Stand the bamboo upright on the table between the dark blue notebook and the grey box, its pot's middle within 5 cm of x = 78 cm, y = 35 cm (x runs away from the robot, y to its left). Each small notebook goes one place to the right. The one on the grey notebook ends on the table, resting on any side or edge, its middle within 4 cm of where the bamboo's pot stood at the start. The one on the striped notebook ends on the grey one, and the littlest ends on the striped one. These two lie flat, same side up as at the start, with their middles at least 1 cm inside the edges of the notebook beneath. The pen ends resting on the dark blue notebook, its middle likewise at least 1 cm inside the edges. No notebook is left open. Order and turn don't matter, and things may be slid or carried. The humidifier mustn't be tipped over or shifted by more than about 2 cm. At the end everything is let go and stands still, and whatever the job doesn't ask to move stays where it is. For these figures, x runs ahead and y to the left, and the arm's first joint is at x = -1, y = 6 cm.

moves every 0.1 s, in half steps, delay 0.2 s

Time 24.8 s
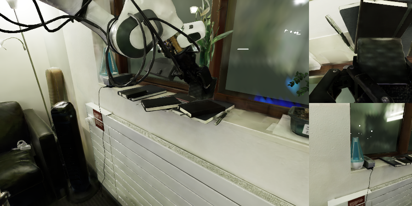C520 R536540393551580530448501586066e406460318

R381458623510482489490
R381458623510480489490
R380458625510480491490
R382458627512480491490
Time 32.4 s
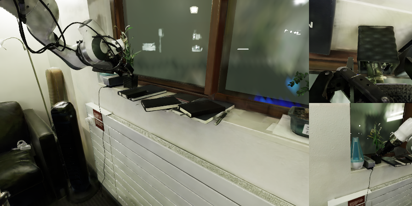C520 R463544483536576555416501554080e401470344

R574508378484504514500
R594518370487502512500
R600522364489500513500
R596520363489498513500
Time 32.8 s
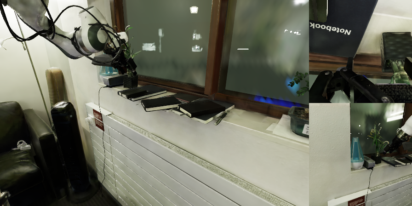C520 R474541466535581546419501559080e400464335

R593514366490498511500
R590510369491498512500
R587508372491498512500
R588508374494498511500
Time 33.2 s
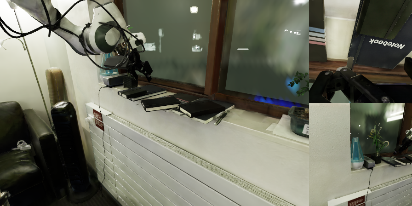C520 R493544444533585541421502561080e403462328

R592508376494496511500
R595510377494496511500
R599510379494498511500
R602508382494498511500
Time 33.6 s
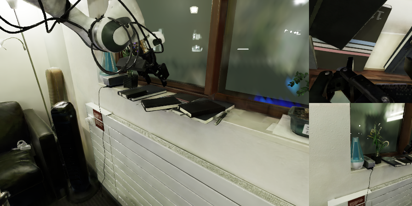C520 R509545423531588536422502562080e405461322

R605504387494498511500
R609504393496496511500
R616506397497496509500
R623512400498496510500
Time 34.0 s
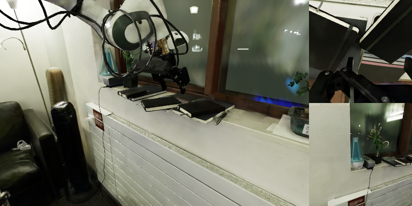C520 R524546400528591530423503564080e409461319

R627514401498498510500
R624516409498496510500
R620514416499496508500
R598512446502496507500
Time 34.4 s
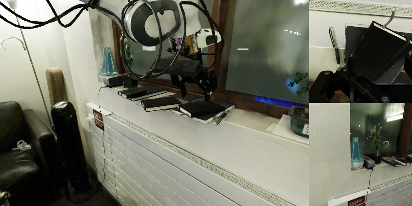C520 R540547379526593526425503566080e416463317

R577510470502494507500
R551508501504494506500
R533506520505492504500
R522506527508492503500
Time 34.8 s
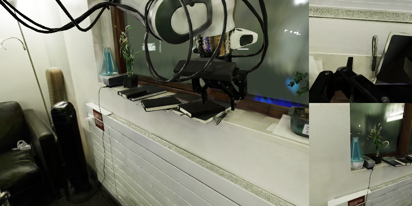C520 R551548367524594523426503567080e422467316

R516506525508492503500
R513506524508494503500
R513504524508494503500
R512504519506494502500
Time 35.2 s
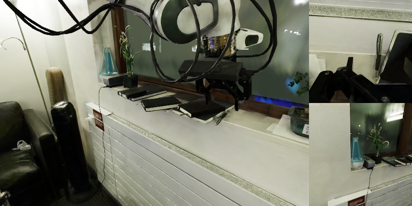C520 R552548368524594523425502566080e425468317

R510502514
R508502507
R503500503
hold
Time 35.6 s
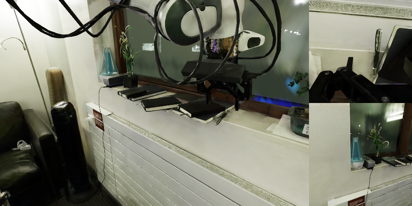C520 R554549371522594526423500564080e426470318

R496498499
R496498499
R496498499
R496498499
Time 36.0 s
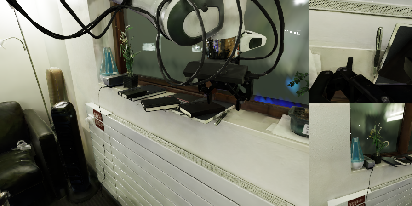C520 R554549371522594527423500564080e427470318

R496498499
R496498499
R496498499
R496498499
R496498499
R496498499
R496498499
R496498499
R496500499
R496500499
R496502499
R496502499
R494508498500502500460
R492512497500500500460
R494516498500500500460
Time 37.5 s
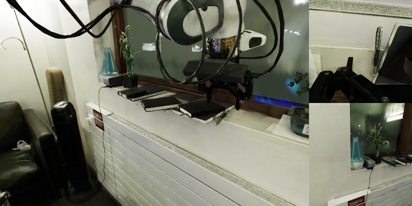C520 R554549371522594527423500564076e427470317

R496518499501500498460
R496518499501500498465
R500516500501500496474
R502516501501500496483
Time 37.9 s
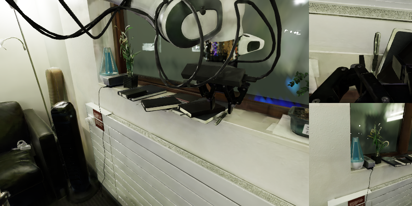C520 R552551370520594526423499564039e427470317

R504516501502500494493
R506518502502500494500
R506518502502500494500
R508512503502500494500
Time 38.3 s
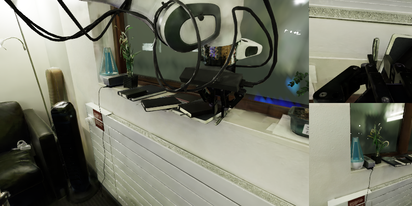C520 R551554370519595526423498564022e426470317

R508512503503500492500
R509514503503498492500
R509514503502498494500
R509516503502500494500
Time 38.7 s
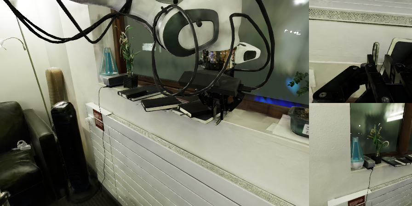C520 R551556370520595525423499564022e426470317

R512518502502500494500
R513518505502500494500
R515520505502500494500
R517520506503500492500
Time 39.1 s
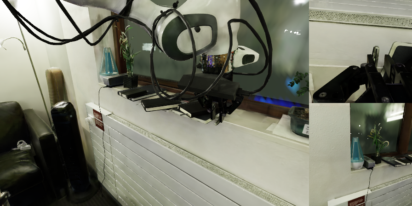C520 R550558369519595525423499564022e426470317

R517520506503500492500
R518524504503500492500
R519524505502500494500
R519520507
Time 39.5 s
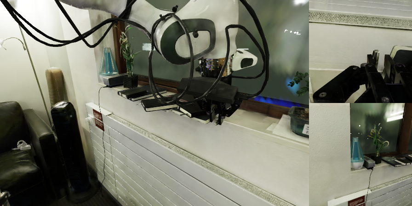C520 R550560369520595525423499564022e426470318

R519518507
R518516509
R518514509
R518514509
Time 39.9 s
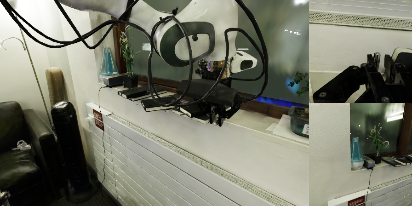C520 R550561369520595525423499564022e427470318

R518514509
R516512508
R512508507
R507502505
R506496502
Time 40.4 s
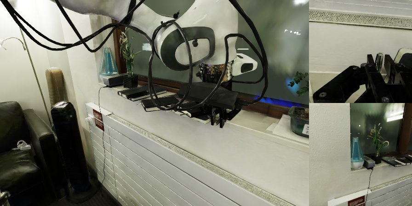C520 R551563370521594526423500564022e427471318

R504492501
R504492501
R503494499
hold
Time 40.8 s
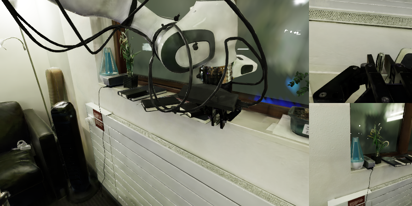C520 R552563370522594526423500564022e428471318

hold
hold
hold
R499502497500500500478
R499502497500500500478
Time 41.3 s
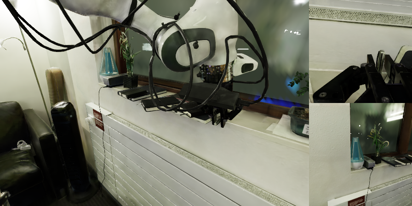C520 R552562370522594526423500564022e428471318

R499502497500500500481
R499502497500500500490
R499502497500500500491
R499502497500500500491
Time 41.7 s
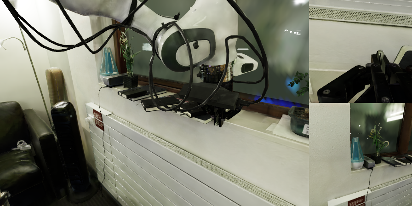C520 R552562370522594526423500564009e428471318

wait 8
R499494496
R501488492
R506470479
R506452470
R507428462
R507410458
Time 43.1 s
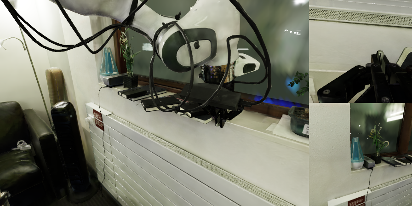C520 R553562368523594526423501564009e428471317

R481410482501502503491
R454420509499506502491
R414438550499510504491
R381454576499516504491
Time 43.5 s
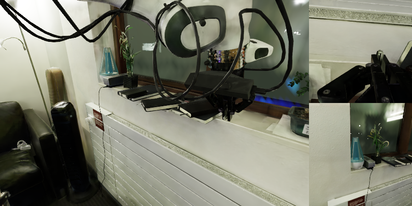C520 R554551363524593527424501565009e424468316

R355464590496520505491
R347466594496522501491
R349466594496524499491
R355468594497524497491
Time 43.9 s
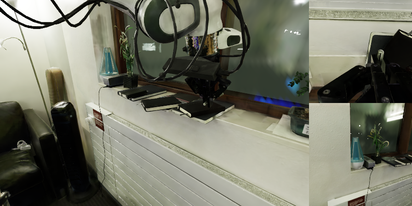C520 R538546377522594526428498570009e415463316

R365472598497526497491
R373476603498526495491
R385482612498526495491
R395486619498524495491
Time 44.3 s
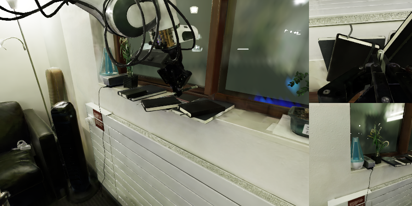C520 R517543394524594523436498577009e404458316

R408492626498524493491
R418494632498524493491
R428498640498526493491
R438500648498526495491
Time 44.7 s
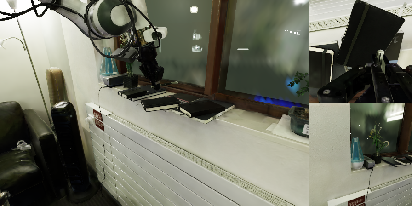C520 R499543414526594520444498583009e400458319

R442504654498526495491
R446504655497526497491
R449504654497526497491
R451502653497526497491
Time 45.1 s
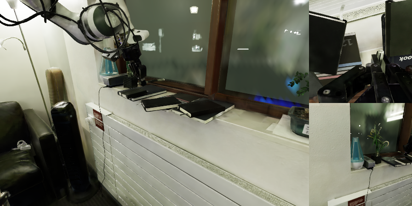C520 R486544435529594518452498588009e401461327

R460506639497524497491
R470510625498522495491
R487524589498518495491
R502536560496514494491
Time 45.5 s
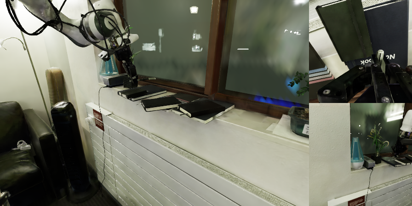C520 R475547455529595515460498591009e404467338

R514532533496512494491
R517524517496510494491
R516506510498508493491
R514492507498506493491
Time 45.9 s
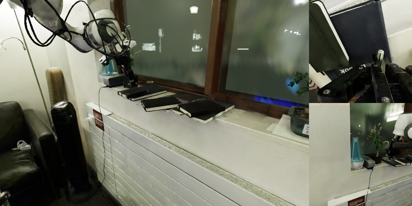C520 R474554462529595513462499593009e406472345

R512486507498506493491
R512484507500506494491
R512486507498506493491
R511488506498506493491
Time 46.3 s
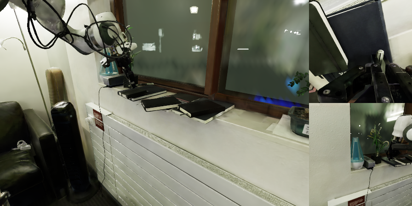C520 R474555462529595513463499593009e406473346

R509490505498506493491
R505494504
hold
hold
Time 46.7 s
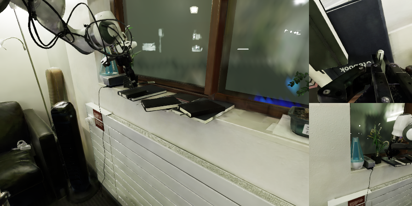C520 R476553463532594512465500594009e406473346

hold
hold
hold
hold
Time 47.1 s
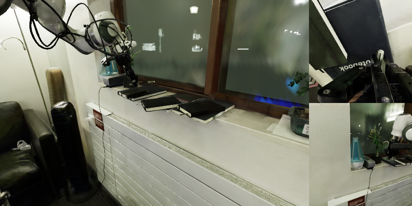C520 R476553463533594512466500594009e406474347

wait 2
R498504499
R499510497
R499516497
R499520497
R498518499
R498518499
R498520499
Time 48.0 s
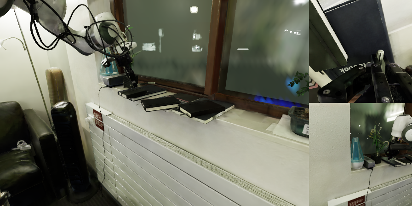C520 R476555463532594511466501594009e406474347

R500516500
R500516500
R499516502
R499514502
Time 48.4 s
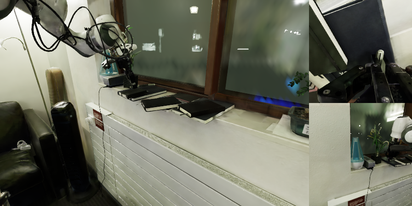C520 R476557463532594510466502594009e407475348

R499514502
R499514502
R499514502
R499514502
R498514499
R500500500
